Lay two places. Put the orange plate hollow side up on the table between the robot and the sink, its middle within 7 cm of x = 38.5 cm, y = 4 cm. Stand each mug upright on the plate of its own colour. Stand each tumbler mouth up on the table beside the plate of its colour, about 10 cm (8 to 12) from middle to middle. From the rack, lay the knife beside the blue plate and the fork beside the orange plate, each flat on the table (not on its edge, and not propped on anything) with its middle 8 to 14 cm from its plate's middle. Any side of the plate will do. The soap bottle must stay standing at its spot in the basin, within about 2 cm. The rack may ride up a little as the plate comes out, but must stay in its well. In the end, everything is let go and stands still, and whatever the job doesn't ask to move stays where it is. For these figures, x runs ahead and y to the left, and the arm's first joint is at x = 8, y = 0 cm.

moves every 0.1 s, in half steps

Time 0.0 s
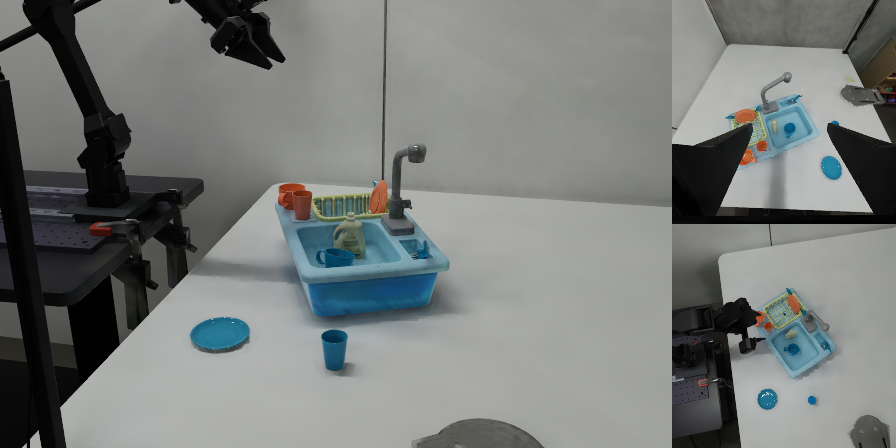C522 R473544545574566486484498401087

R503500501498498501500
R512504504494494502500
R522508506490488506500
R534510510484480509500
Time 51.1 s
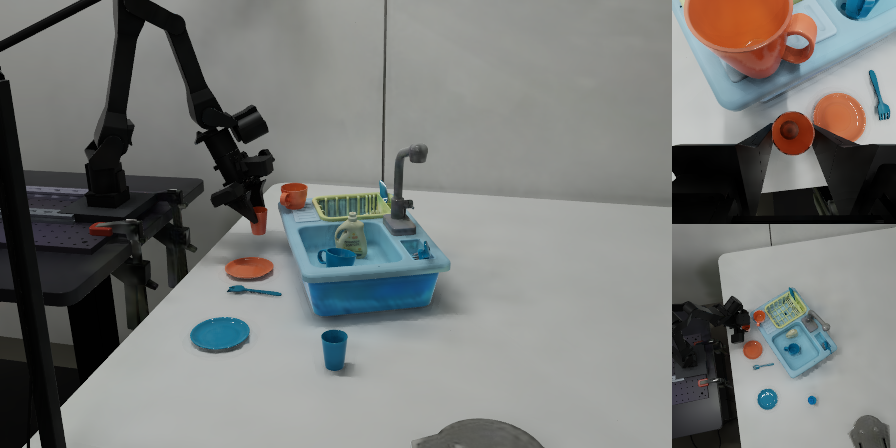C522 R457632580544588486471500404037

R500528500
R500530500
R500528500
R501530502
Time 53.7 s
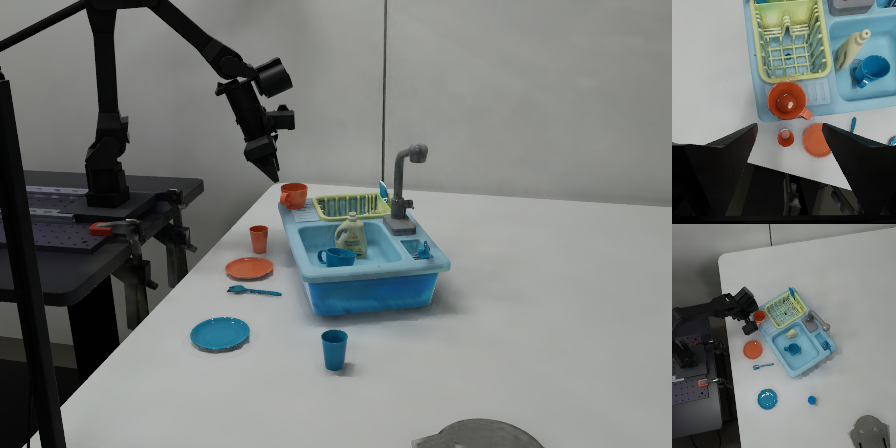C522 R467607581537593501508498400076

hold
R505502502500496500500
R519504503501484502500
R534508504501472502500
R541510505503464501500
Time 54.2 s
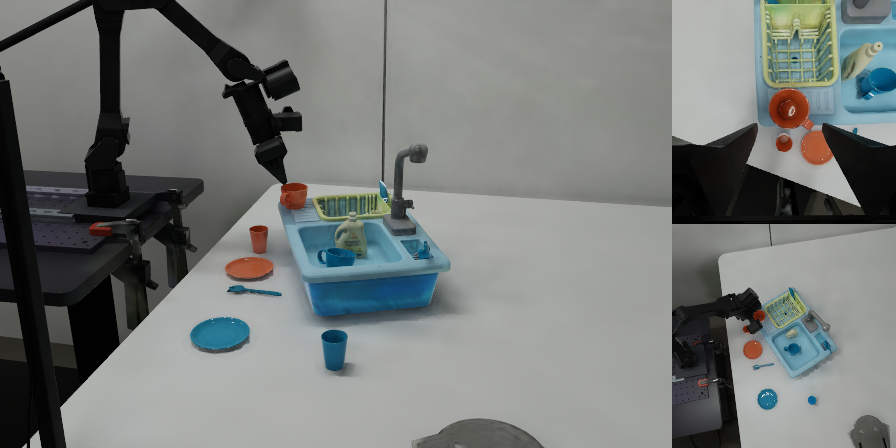C522 R471608582535593506521499402076

R540510503503466501500
R529506501500476500500
R513504499500490500500
hold
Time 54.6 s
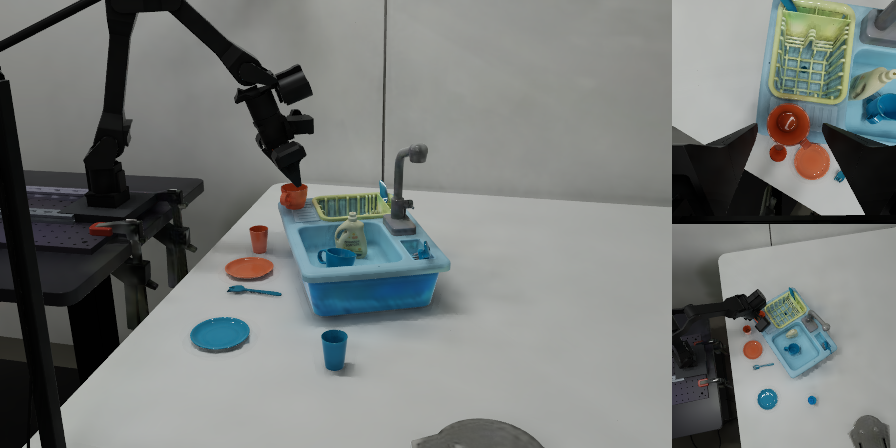C522 R476610582534593512534500406076

hold
hold
hold
R501512502
R500522506
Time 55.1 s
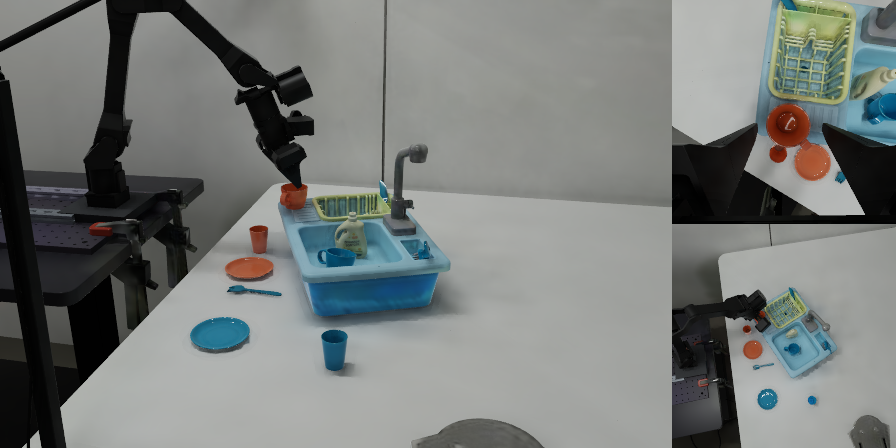C522 R476611582534593512534500406076

R502530504
R503530503
R505530502
R504524500
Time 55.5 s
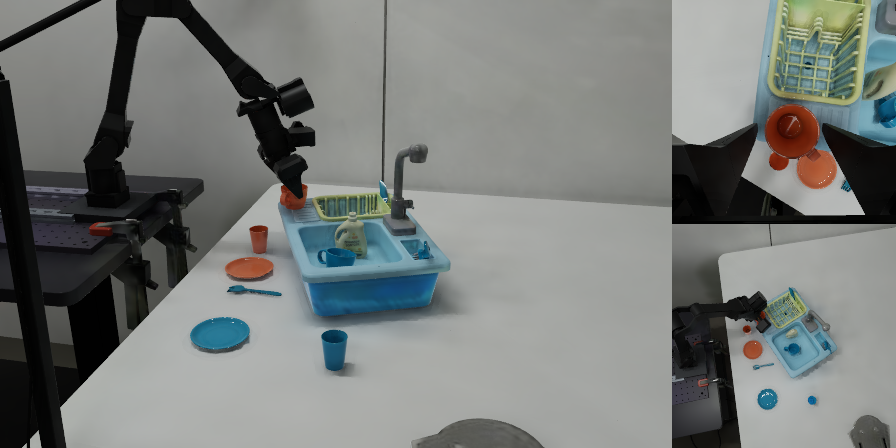C522 R477617583534593512534500406076

R504510498500500500495
R500502500500500500495
R500500500500500500490
R498502501500500500490
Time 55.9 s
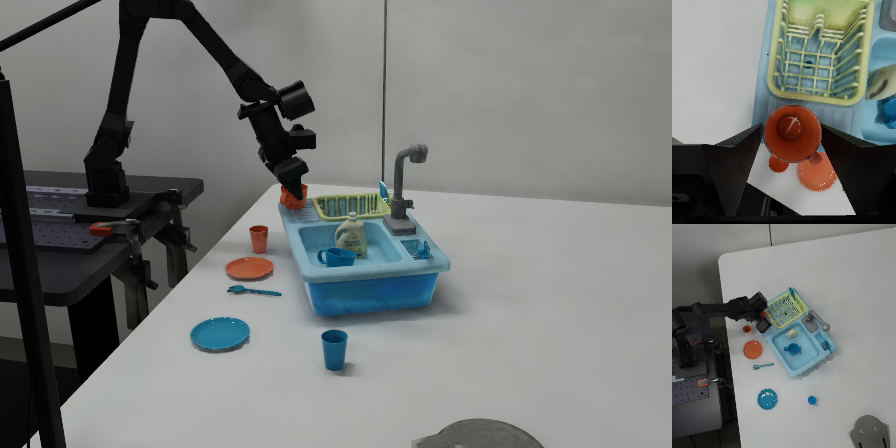C522 R477618583533593512534500406060

R502498499499500498490
R499500498500500500490
R500500500500500500490
R500500500500500500490
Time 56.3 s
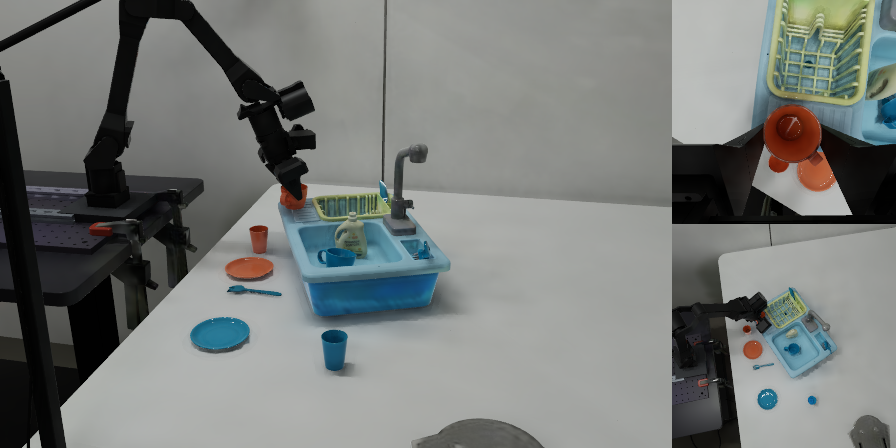C522 R477618583533593512534500406054

R500500500500500500490
R502498499500500500495
R502498499500500500495
R493484499500500500495
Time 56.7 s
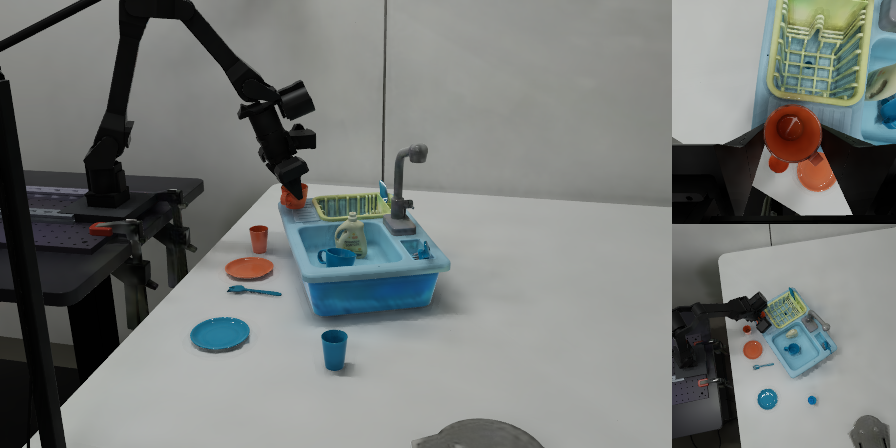C522 R477617583534593512534500406053

R488468496500500500505
R470452490500514500500
R458442487501528502500
R448442484501536502500
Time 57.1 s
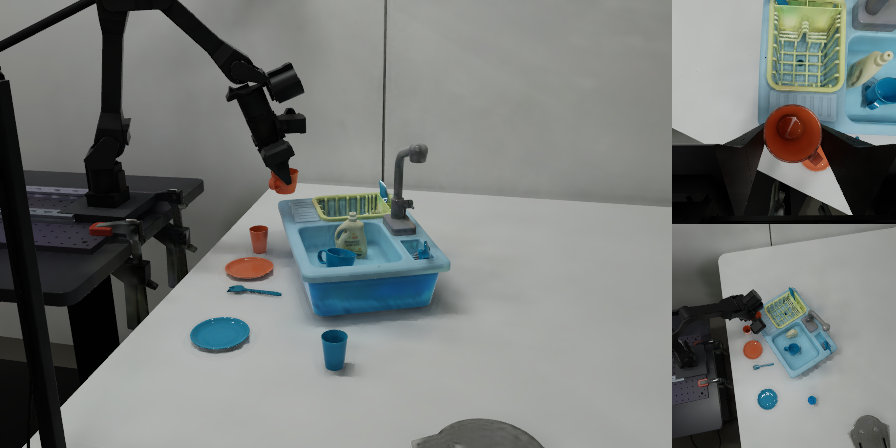C522 R471607581535593508523500403053

R446444483501536502500
R443448482501534502500
R440448481501534502500
R465470488500522500500
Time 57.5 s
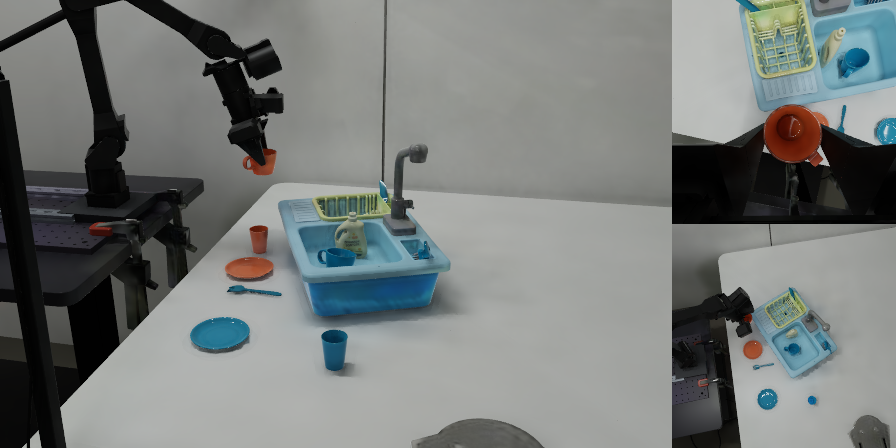C522 R460597578535594500500500400053

R489490494500508500500
hold
hold
hold
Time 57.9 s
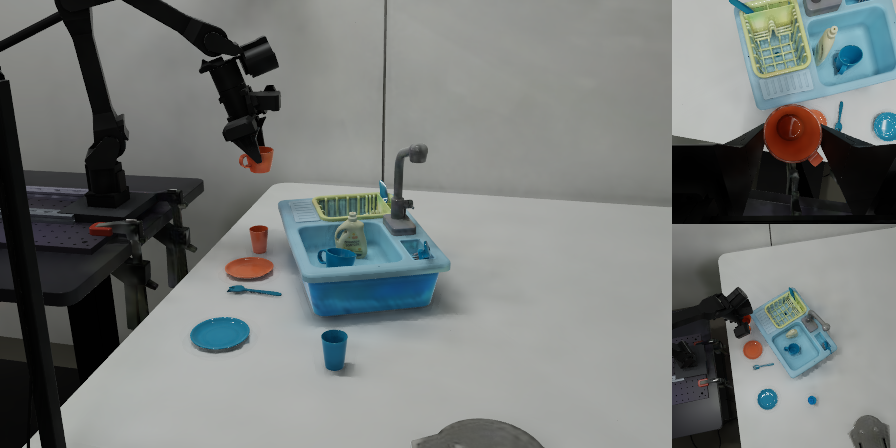C522 R460596577535594499498500400054

hold
R502506499
R507524491500504500500
R513548480500508500500
R515568468500510500500
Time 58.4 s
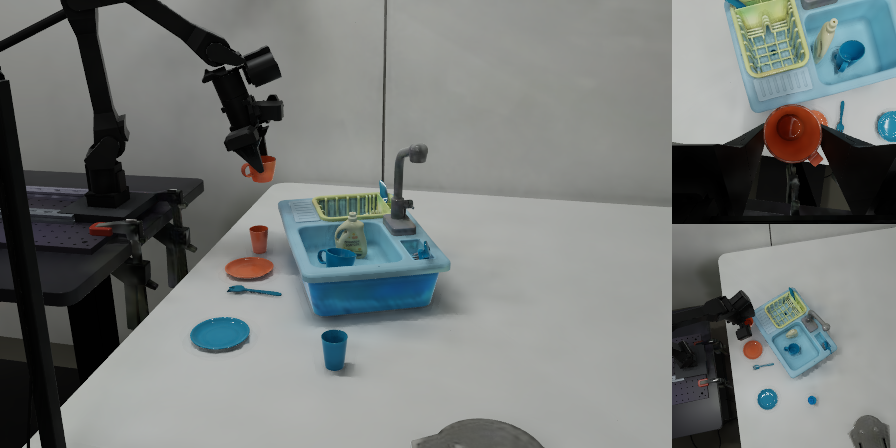C522 R461602575535594498494500400054

R513582458500512500500
R506592450500514500500
R498594447500516500500
R484592446500516500500
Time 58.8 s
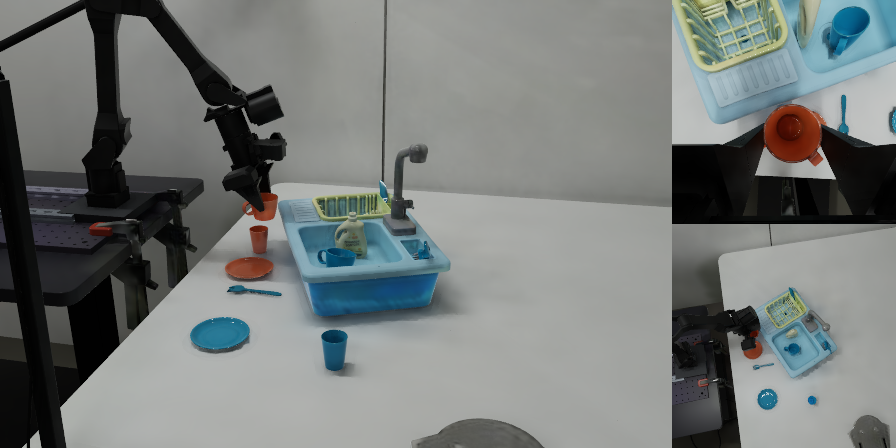C522 R462618567535594495486500401054

R479584448500514500500
R472574453500514500500
R472558462500512500500
R473542472500510500500
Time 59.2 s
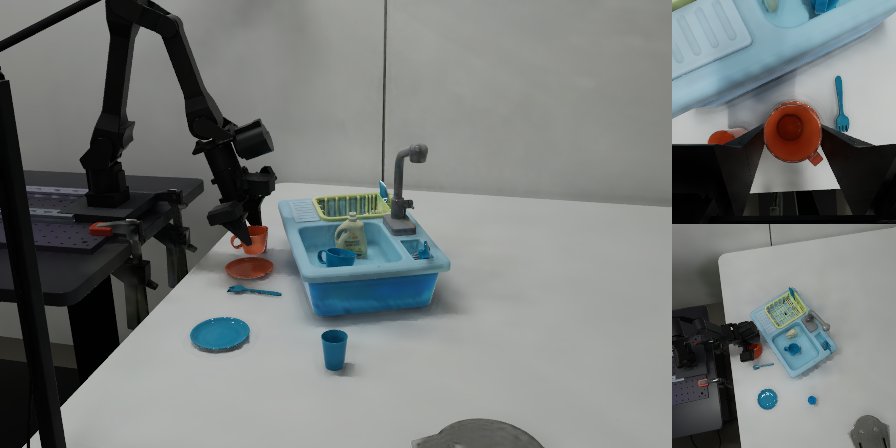C522 R456634557534594491475500403054

R484524483
R493510492
R497504499
hold
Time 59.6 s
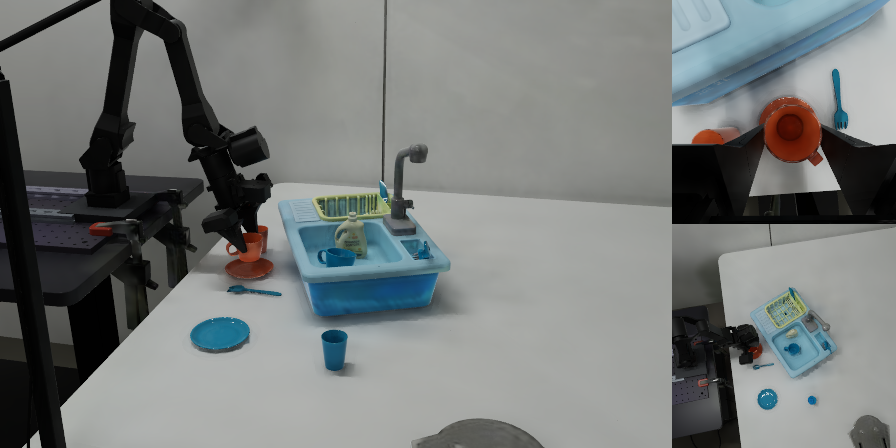C522 R455636555534594491474500403054

hold
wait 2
R503512501
R506522504
R508520503
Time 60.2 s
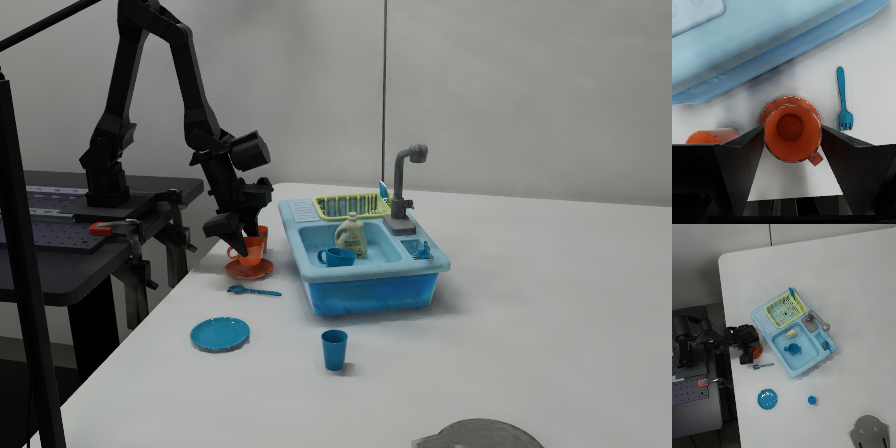C522 R455639556534594491474500403054

R505520502
R500522500
R502514499499502498520
R500504500497502499520
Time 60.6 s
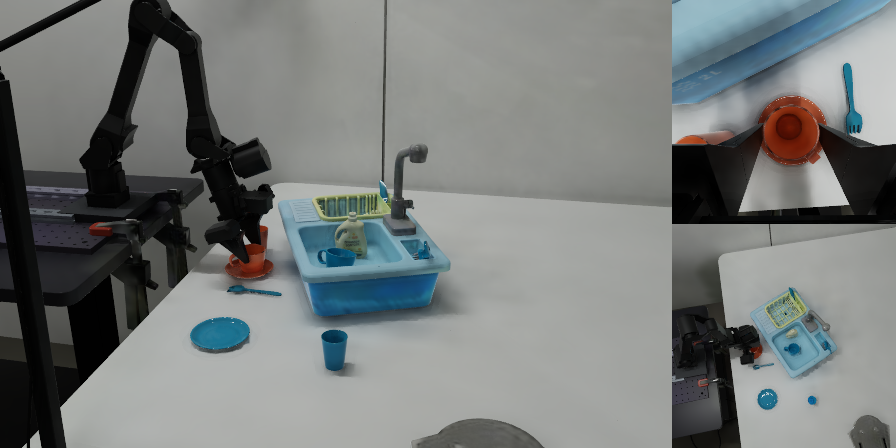C522 R455642556535593491474500403068

R500500500498500501513
hold
hold
hold
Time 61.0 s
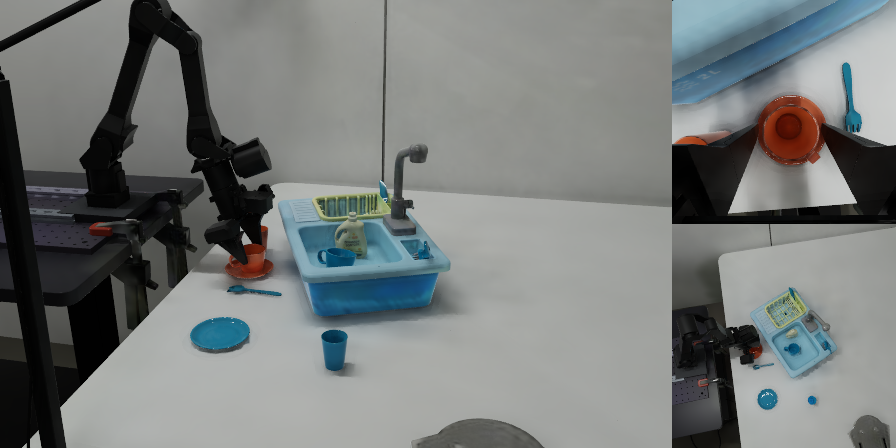C522 R455642556534593490474499404073

hold
R499476503
R500452504
R506438510510512498495
R510440513518526497495
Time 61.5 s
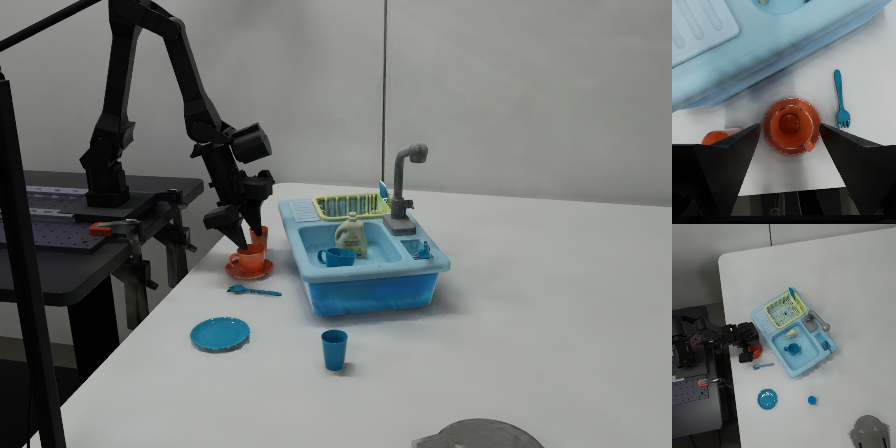C522 R456633557534594491469503405068

R521438515520532496490
R524440516521532498490
R517464510513518499490
R506488504506506498490
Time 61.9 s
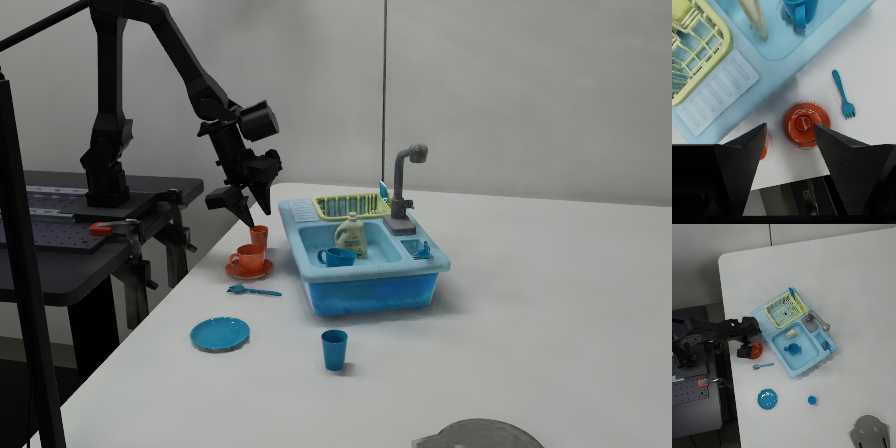C522 R459624560534594496453513413048

R500500500500500500495
R497500499500500500490
R499500498500500500490
R500500500500500500490
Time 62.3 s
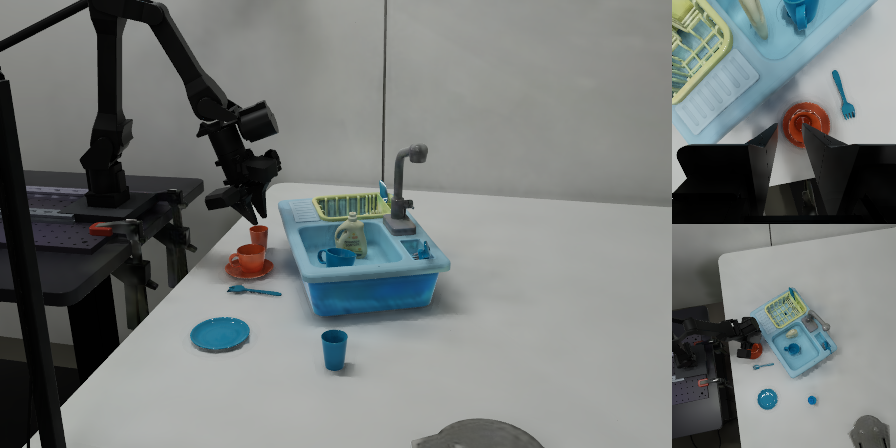C522 R459624560534594496453513413031

R500500500500500500496
R500500500500500500491
hold
hold
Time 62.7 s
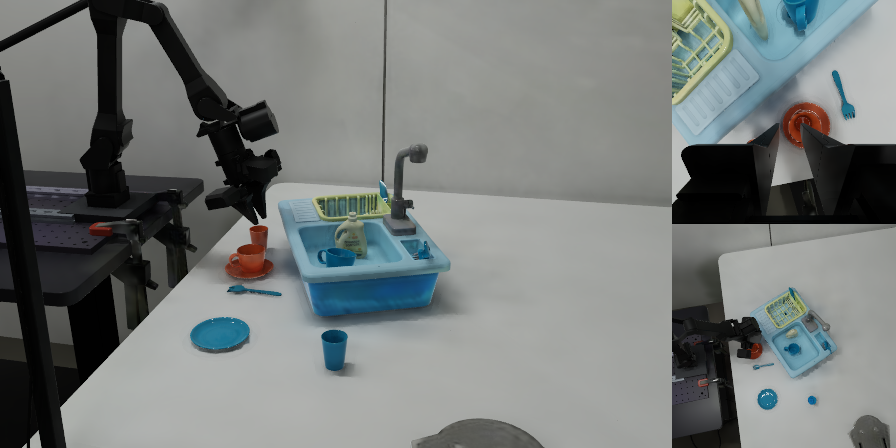C522 R459624560534594496453513413024

hold
R503500501
R512496504503504501500
R532490509504508500500
R544486512508512499500
R557484518510514498500
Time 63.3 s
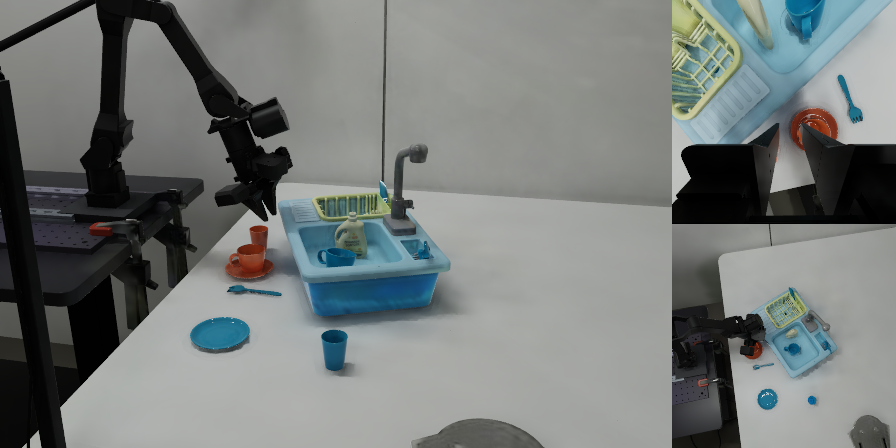C522 R464623562534594497449515415024

R567480522512516497500
R574480528513518499500
R581478534515522500500
R587478538517524500500
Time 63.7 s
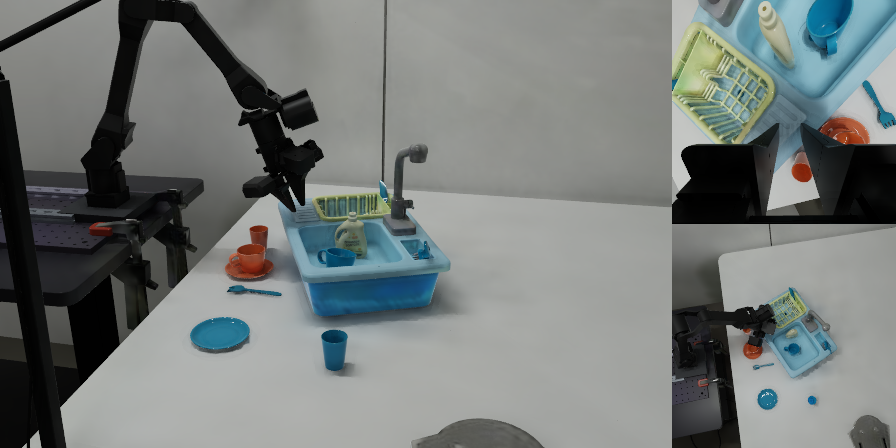C522 R481619568533594501437523426024

R587478540518526501500
R588478546518526501500
R585478550519528503500
R582480553519528503500
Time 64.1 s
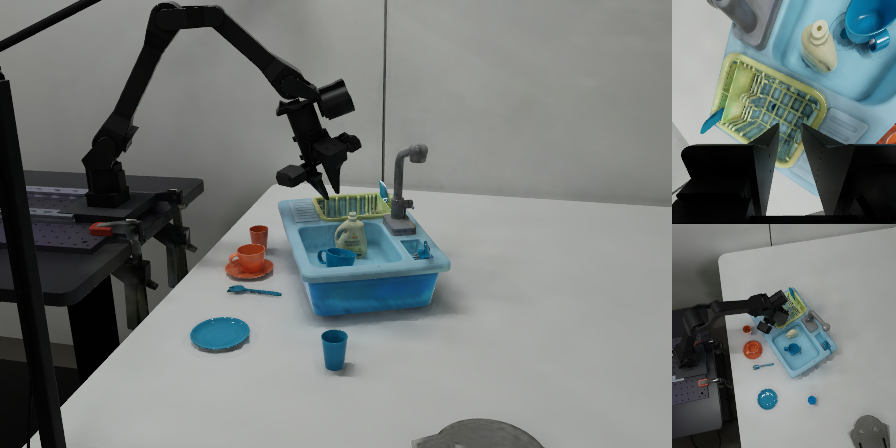C522 R498616578532595505424529442024

R576482555520528502500
R570486556519528503500
R562488557519526505500
R557488555517526504500
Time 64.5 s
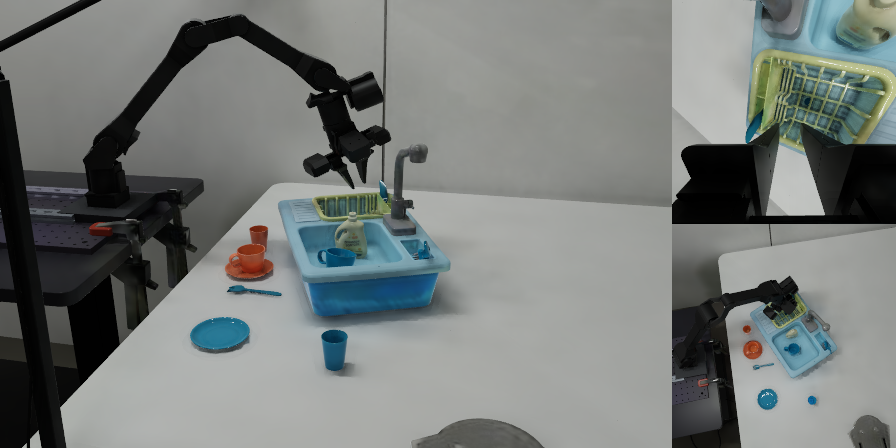C522 R511614589531595511414532462024

R548492554517524504500
R541494553515522505500
R532494547515520505500
R527496541513520506500
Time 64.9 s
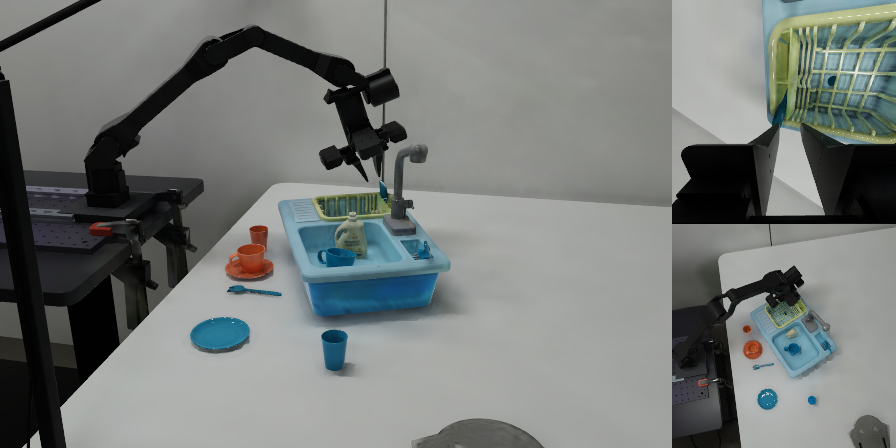C522 R519613599529594515408532479024

R521498535510516504500
R513498527508512503500
R508500520505510502500
R506498515504506500500
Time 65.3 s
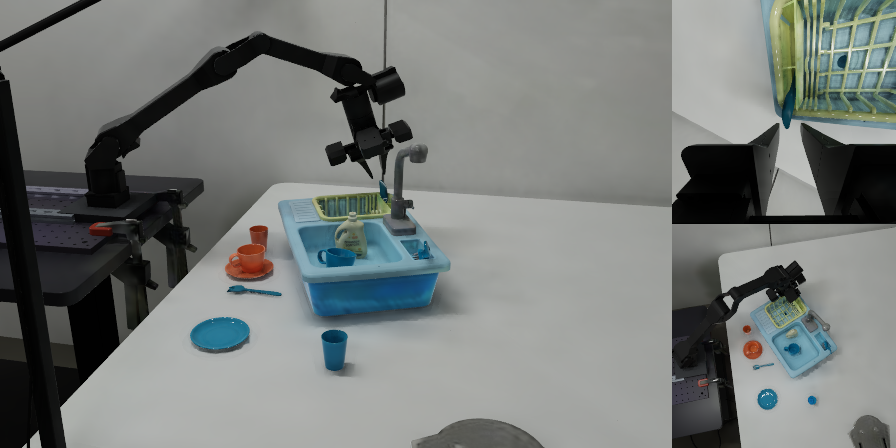C522 R521613604528594516406531488024

R504500505
R501500502
hold
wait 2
R505510502
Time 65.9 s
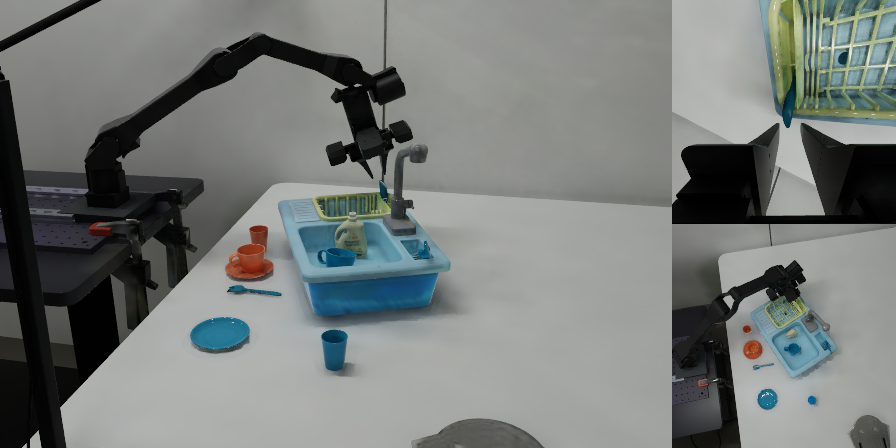C522 R522613604529594517405530489024

R511520506
R514526507501498497500
R509520507
R509518505
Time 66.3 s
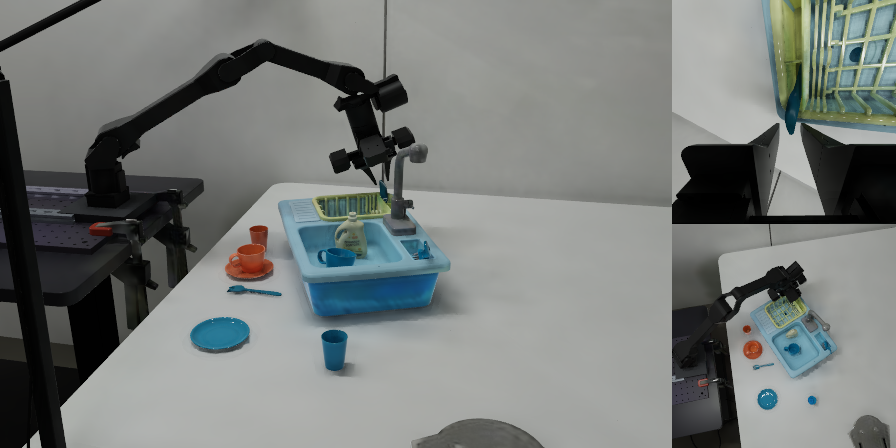C522 R524618605530594518406532489024

R509522505
R506520504500500500495
R503512503500500500495
R501504502500500500494
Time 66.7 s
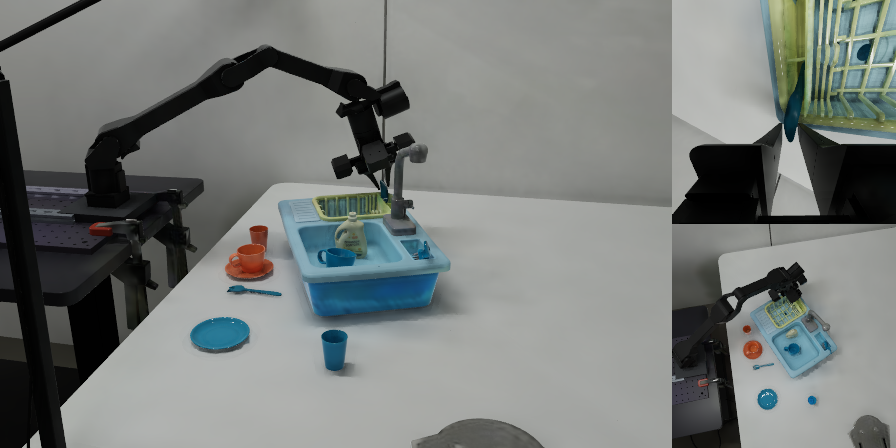C522 R525621606530594518406532489018

R500502500500500500494
R500498500500500500494
R500500500500500500495
R500500500500500500495
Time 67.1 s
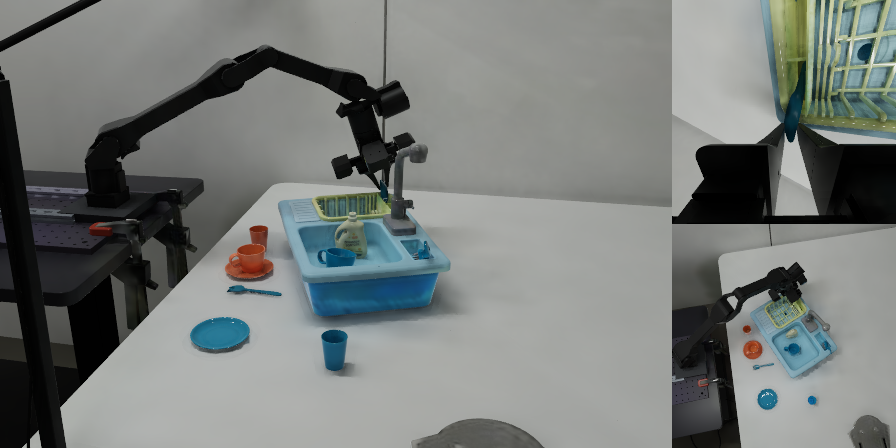C522 R525621606530594518406532489013

R499502498500500500495
R498502501500500500507
R500502500
R499480498499500498500
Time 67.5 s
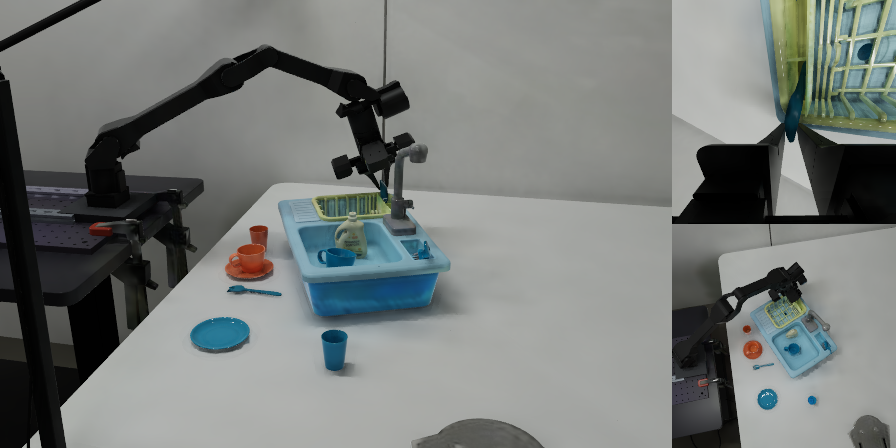C522 R525620606530594518406532489012

R500460500500500494500
R500432500503500490500
R498416501504500488500
R495432498503500490500
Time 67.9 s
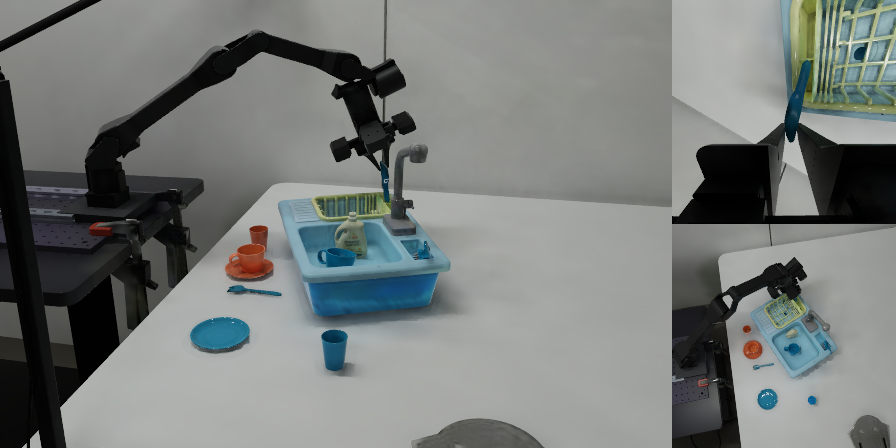C522 R525608606535592519408538489012

R487460494
R466460481496514506500
R447442472493528509500
R438428465491534510500
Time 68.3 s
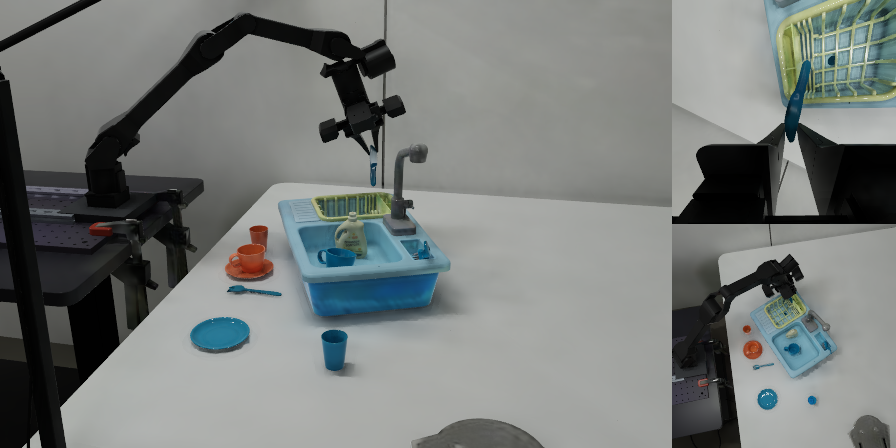C522 R517598602534593512406534499012

R436432464492534512500
R436434464492534512500
R433434462492534512500
R433432462494534511500
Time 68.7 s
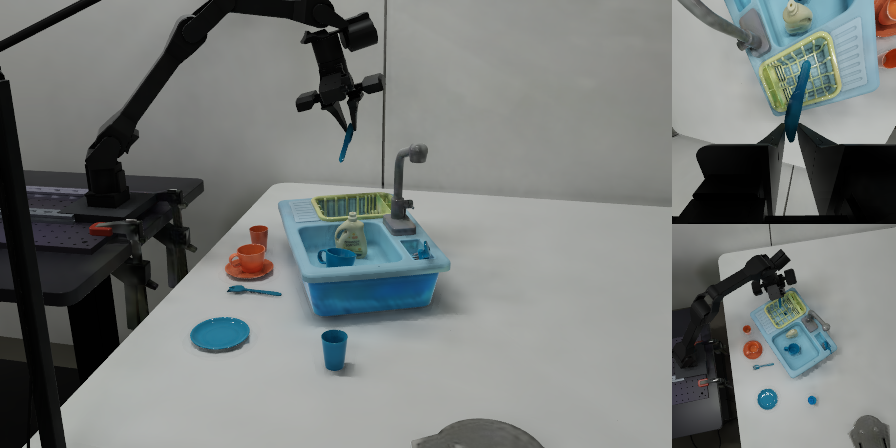C522 R505584595527596498405527519012

R433432462494534511500
R461460479496522506500
R488484492499508503500
hold
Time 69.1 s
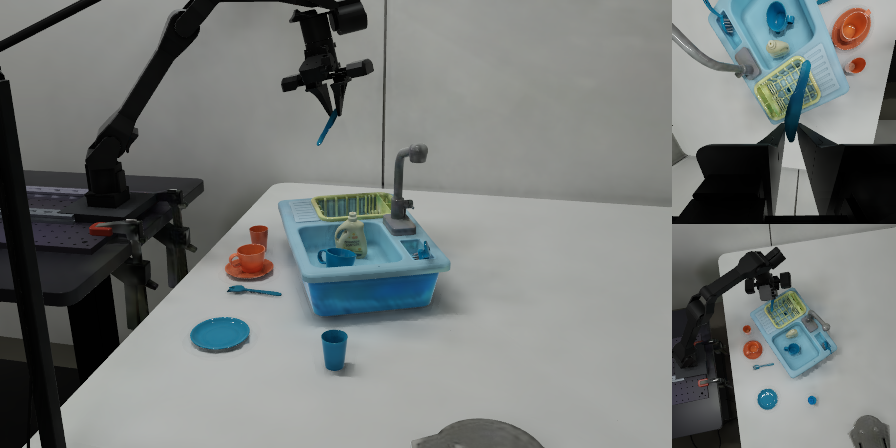C522 R499577591522597493408523530012

hold
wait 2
R504506490498502501500
R516520455496510502500
R531544406493520505500
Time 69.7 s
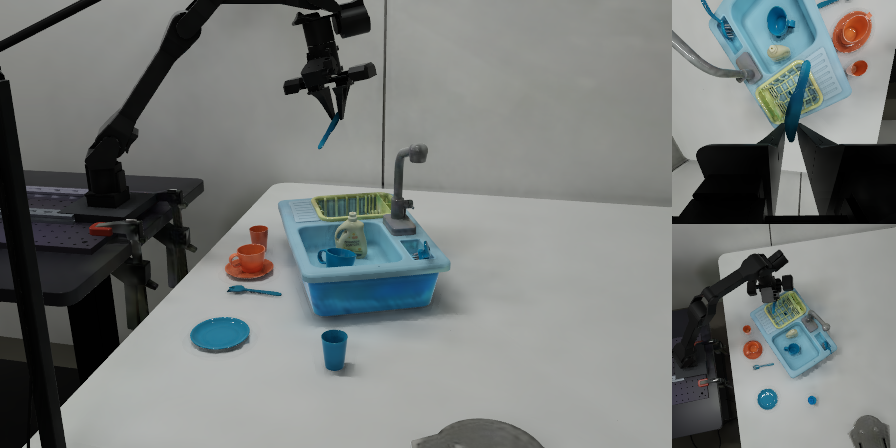C522 R501579586521597491409523534012

R536568356489530511500
R530586313488538513500
R514600280487544516500
R487612255489548520500
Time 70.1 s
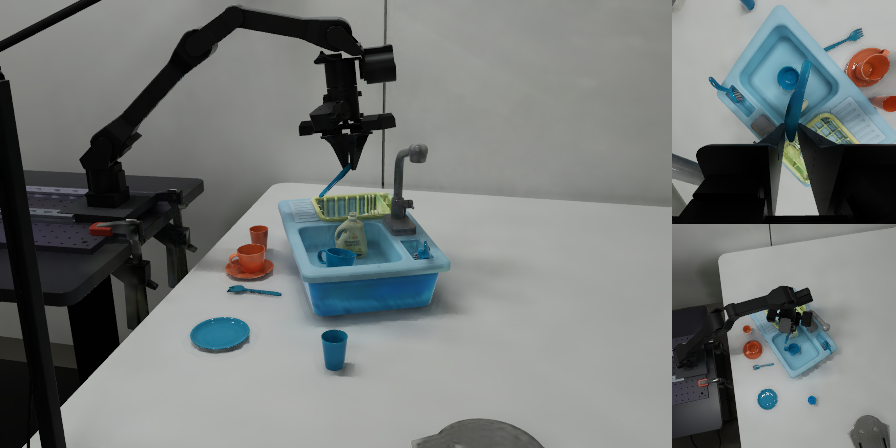C522 R505597548507598479419518556012

R454620244489550522500
R418624246492552523500
R386624257495552524500
R362618282496550523500
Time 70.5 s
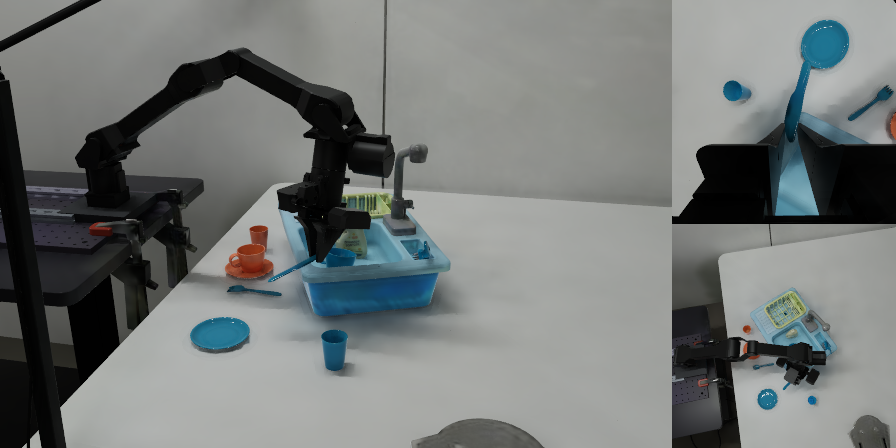C522 R487622498483596476442510581012

R350608317500544522500
R351596356501538519500
R365580391502532516500
R395560426503524512500
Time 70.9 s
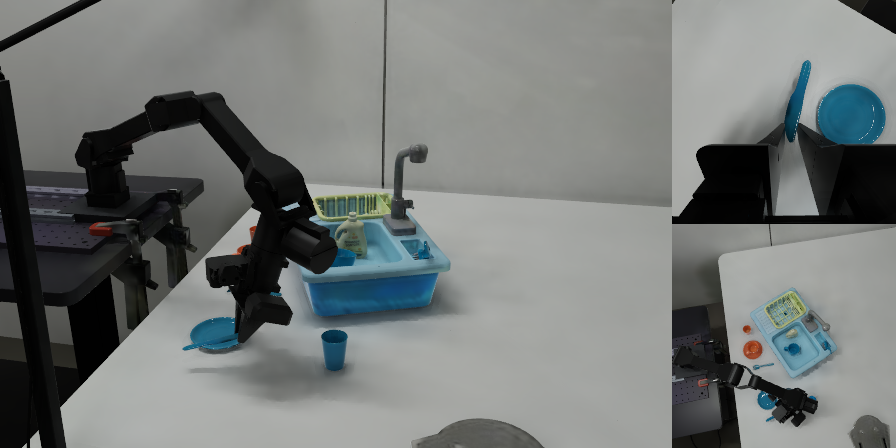C522 R460640471466593483463503593012

R436536459503514507500
R477512486
R497502497
hold
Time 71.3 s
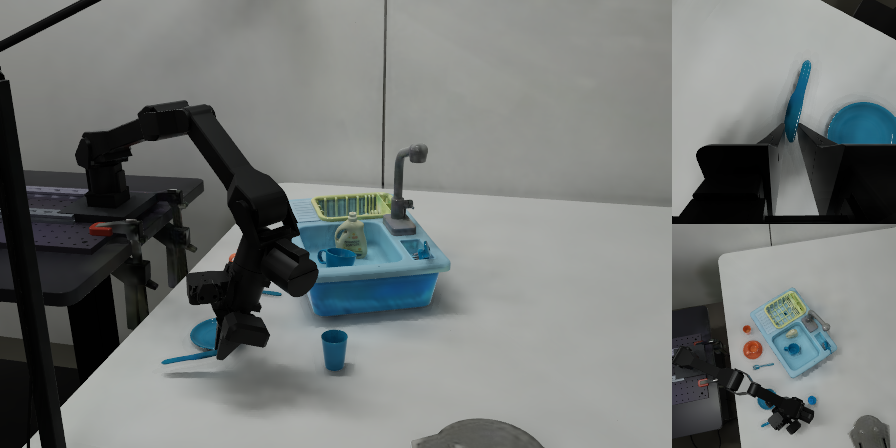C522 R455643468464592486467502594012

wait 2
R497506497
R497514497
R497518497
R497520499
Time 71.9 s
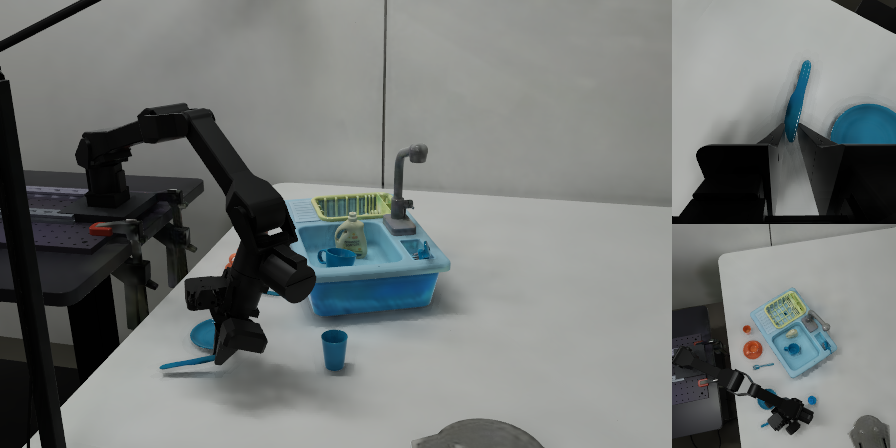C522 R454645468464592486467501594012

R499512498
R499504498499500498514
R500500500499500498514
R498500501500500500509
